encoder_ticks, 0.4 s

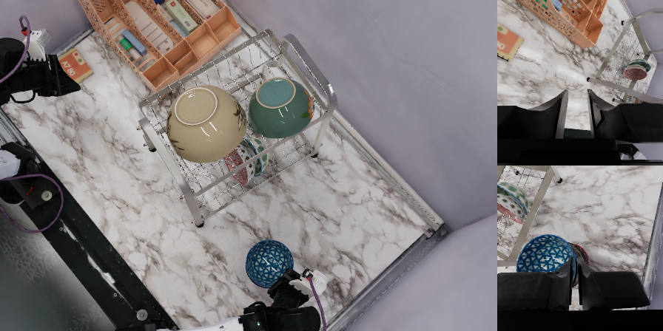R joints -32 84 62 -25 -45 -22, 357 -395 179, 77 35 -53, 26 -94 -24, 5. L joints 20 52 59 -50 19 -29, 250 324 241, 75 -5 -65, 42 -73 54, 35. Camera 222 -401 1592, 16 19 -97, 75 -66 0
1678,3006,2749,1764,1538,1800,5,2279,2641,2715,1483,2261,1717,35

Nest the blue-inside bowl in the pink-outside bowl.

1677,3006,2751,1758,1522,1803,0,2279,2641,2715,1483,2261,1717,35
